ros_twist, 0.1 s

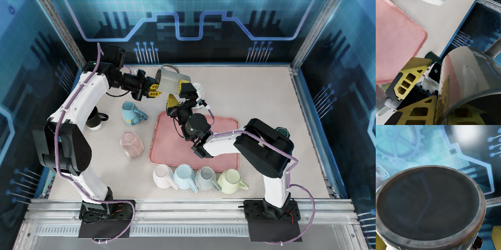R 381 49 250, 92 31 22, 7 44 -89, 93. L 377 107 253, 14 -84 -52, 52 -38 76, 7. Camera -115 0 850, 50 1 -87, 0 -100 -1

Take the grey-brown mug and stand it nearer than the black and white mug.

right_twist: {linear: {x: -0.114, y: -0.039, z: -0.057}, angular: {x: -0.29, y: 0.07, z: 0.03}}
right_gripper: {position: 0.093}
left_twist: {linear: {x: 0.079, y: 0.109, z: 0.017}, angular: {x: 0.28, y: -0.31, z: -0.07}}
left_gripper: {position: 0.000}
